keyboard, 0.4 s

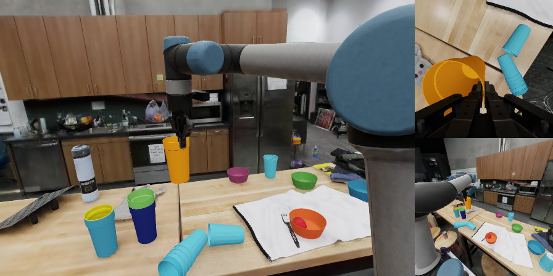R -92 189 647, -5 100 7, 57 8 -82, 3. Camera 540, -2 27 96, 100 6 0

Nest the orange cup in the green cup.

> a68 f9 s21 x3
